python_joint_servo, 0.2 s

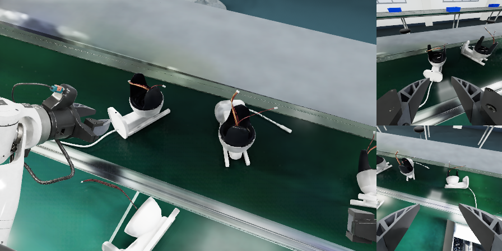R joints -41 4 42 -135 120 44 -40, 400 -257 255, 62 14 -77, 25 -97 3, 82. L joints 86 -80 -115 -111 28 52 -63, 492 321 144, 77 -21 -60, -27 -96 0, 57. Camera 53 -79 790, 59 25 -77, 39 -92 0
right.servo_j([-0.708, 0.069, 0.725, -2.359, 2.097, 0.765, -0.706])
right.gripper.move(0.082)
left.servo_j([1.509, -1.397, -2.015, -1.941, 0.487, 0.910, -1.096])
left.gripper.move(0.057)

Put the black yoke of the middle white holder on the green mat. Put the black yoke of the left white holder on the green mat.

right.servo_j([-0.745, -0.210, 0.686, -2.332, 2.028, 0.688, -0.914])
left.servo_j([1.380, -1.386, -2.006, -1.809, 0.548, 0.869, -1.157])
left.gripper.move(0.046)
